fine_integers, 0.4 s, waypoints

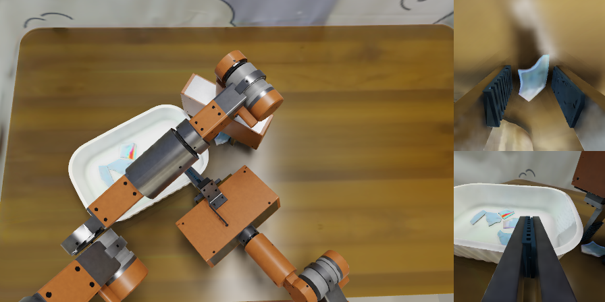R 411 96 75, 74 59 -32, 62 -78 -1, 0. L 506 27 13, 0 1 -100, -51 -86 -1, 38. Camera 254 55 768, 27 -4 -96, -4 -100 3
41069,9560,7525,-21532,-7507,-15372,0,50622,2656,1275,-30215,8337,12,3775

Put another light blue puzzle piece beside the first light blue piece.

41063,9556,7524,-21532,-7508,-15373,0,50725,2817,6175,-30390,7636,15,4624
